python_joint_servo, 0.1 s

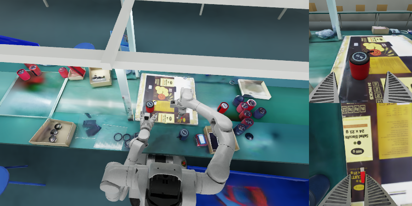R joints 6 -29 -88 -81 -1 -54 78, 560 -125 89, 0 0 -100, 100 -5 0, 32. L joints 87 6 17 -137 -16 56 28, 545 127 124, 87 -1 -50, -1 -100 0, 118. Camera -106 44 1336, 53 3 -85, 9 -100 2
right.servo_j([0.106, -0.509, -1.538, -1.414, -0.023, -0.951, 1.365])
right.gripper.move(0.032)
left.servo_j([1.525, 0.110, 0.293, -2.386, -0.287, 0.978, 0.490])
left.gripper.move(0.118)

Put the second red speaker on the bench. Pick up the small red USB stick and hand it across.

right.servo_j([0.093, -0.490, -1.548, -1.376, -0.035, -0.898, 1.348])
left.servo_j([1.479, 0.105, 0.285, -2.318, -0.289, 0.956, 0.472])
left.gripper.move(0.119)
